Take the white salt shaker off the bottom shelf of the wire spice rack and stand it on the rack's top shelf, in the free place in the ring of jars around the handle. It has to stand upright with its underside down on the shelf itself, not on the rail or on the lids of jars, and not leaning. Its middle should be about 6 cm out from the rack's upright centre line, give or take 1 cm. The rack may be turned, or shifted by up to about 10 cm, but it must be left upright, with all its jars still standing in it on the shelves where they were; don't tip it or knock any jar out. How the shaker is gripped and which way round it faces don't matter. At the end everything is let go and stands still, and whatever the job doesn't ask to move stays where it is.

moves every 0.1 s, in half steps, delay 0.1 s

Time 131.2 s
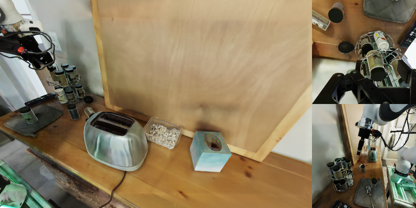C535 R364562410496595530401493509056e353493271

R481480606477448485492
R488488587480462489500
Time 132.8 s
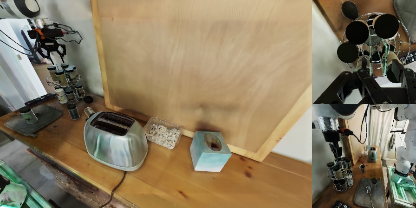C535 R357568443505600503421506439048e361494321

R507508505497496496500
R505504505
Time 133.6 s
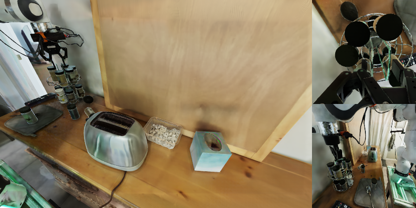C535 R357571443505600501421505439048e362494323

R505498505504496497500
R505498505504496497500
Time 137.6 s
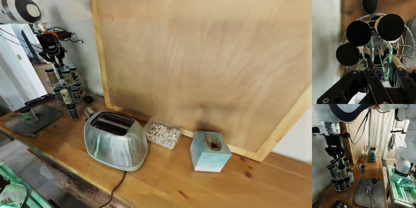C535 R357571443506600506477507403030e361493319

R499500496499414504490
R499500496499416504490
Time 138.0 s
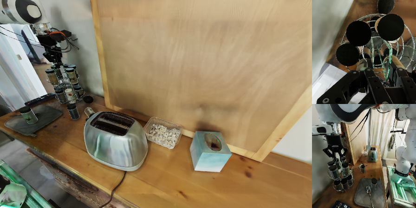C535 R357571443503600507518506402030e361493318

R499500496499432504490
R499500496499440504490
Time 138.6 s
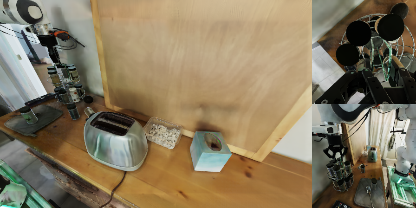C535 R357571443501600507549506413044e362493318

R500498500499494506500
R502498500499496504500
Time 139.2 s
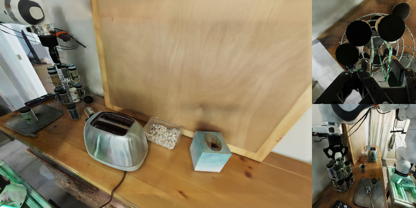C535 R357571443499600507551507414049e362493318

hold
hold
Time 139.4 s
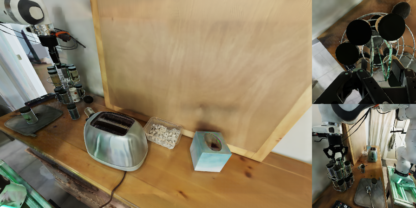C535 R357572443499600507551507414049e362493318

R500474500
R502450500
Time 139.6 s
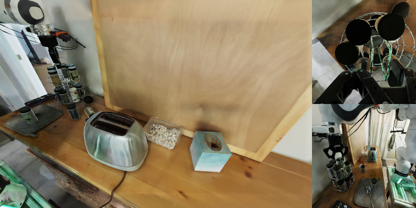C535 R357571442499600507551506414049e362493318

R509428494500510500538
R515416490500520500538
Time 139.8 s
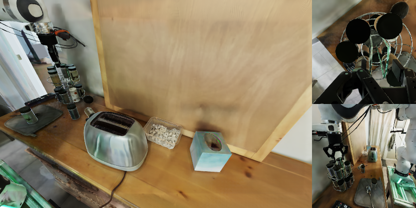C535 R357567442499600506551506414052e362492317

R533428478500534500535
R542446473500540500526
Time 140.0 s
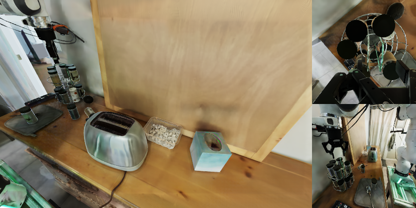C535 R359560440499600507546506411069e362492315

R546466472500540500518
R545482475500534500509
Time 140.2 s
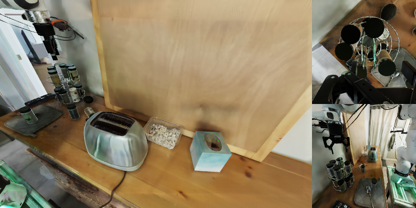C535 R362557438500600507538506408086e362491313

R537494478500530500500
R531502479500526500500
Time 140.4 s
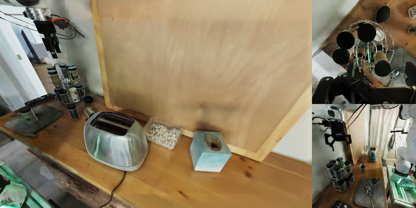C535 R366555437500600507532506405087e362491312

R525506480500522500500
R521506480500520500500
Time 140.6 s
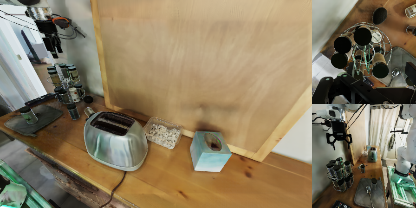C535 R367555436500600506528506404087e362491311

R519506481502518500500
R519506481502516500500
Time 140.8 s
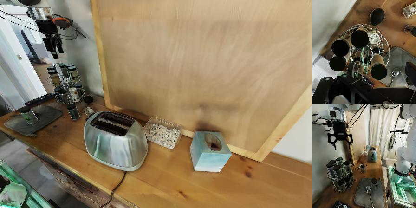C535 R368555435501600506525506403087e362491310

R519504483502516500500
R518504485502514500500
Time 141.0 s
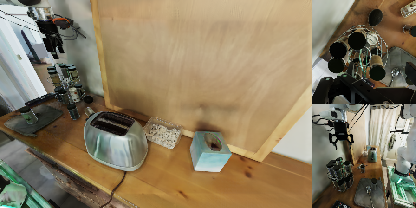C535 R370555433501600506522506403087e362491309

R513504490502512500500
R507506495502510500500
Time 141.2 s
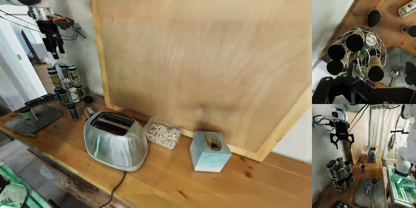C535 R371555433501600506520506402087e362490308

R504506497502508500500
R504506497502508500500
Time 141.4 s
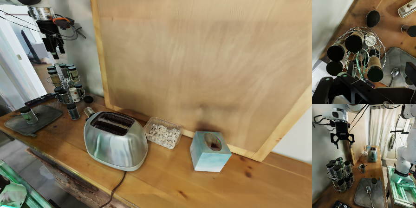C535 R371555432501600506520506402087e362490308

R504506499502508500500
R502506500
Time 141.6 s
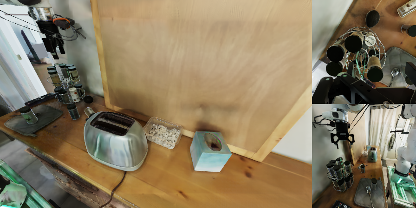C535 R371555432501600506519506402087e362490308

R500504502
R499502504
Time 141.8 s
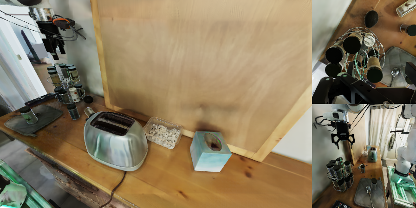C535 R372556432501600506517506402087e362490308

R499500504
R499500504
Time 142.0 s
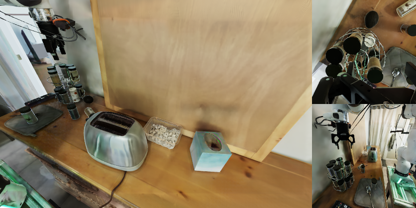C535 R372556432501600506516506402087e361490307

hold
hold
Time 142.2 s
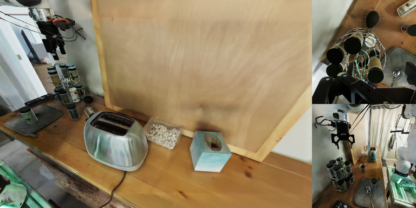C535 R372556432501600507516507402087e361490307

hold
hold
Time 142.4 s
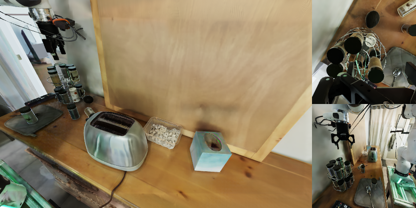C535 R372556432501600507516507402087e361490307

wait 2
R513508492499514504500
R527516481497528509500
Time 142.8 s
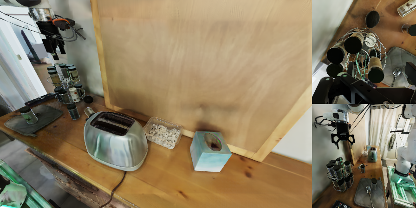C535 R372556432501600507516507401087e361490307

R536528474496538513500
R542534471497542517500
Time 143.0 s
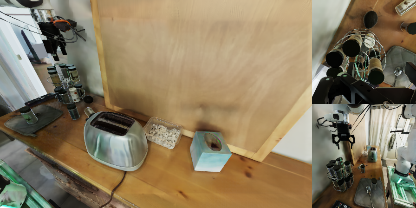C535 R374558431499600506506506400087e362490307

R540540471499544520500
R538544472500544522500
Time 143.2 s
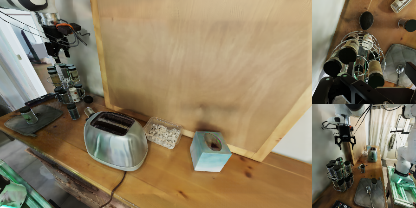C535 R377561429494600505494505400087e363490306

R536552472502544524500
R532558473504542526500
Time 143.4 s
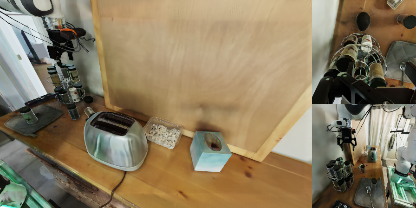C535 R380564427489599506483504402087e363490305

R528564473504540528500
R524570476507540529500
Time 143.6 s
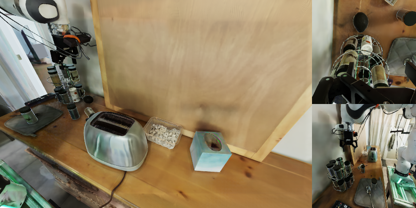C535 R383569426482598509472504404087e364490304

R519576479509538531500
R515582481511536531500
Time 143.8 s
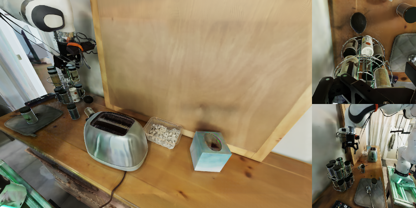C535 R384575425475596513462503408087e364490303

R508584487511530531500
R512580488513524528500
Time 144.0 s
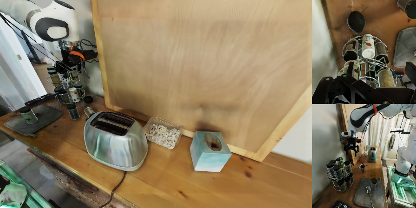C535 R383581425468593518454501411087e364490303

R521570491512520524500
R523560494511514518500
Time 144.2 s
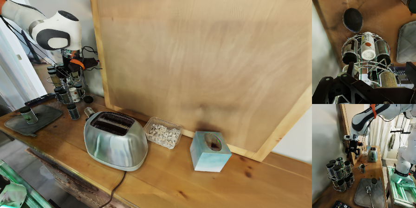C535 R383587424463590523447500415087e365490302

R511548502511506516500
R499538508510500513500
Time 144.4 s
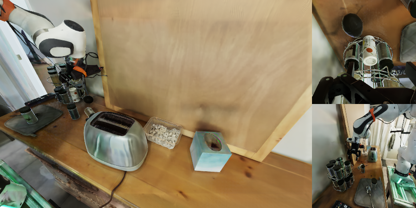C535 R385590423461588526444500417087e365490303

R498532511510498511500
R500528510507498507500
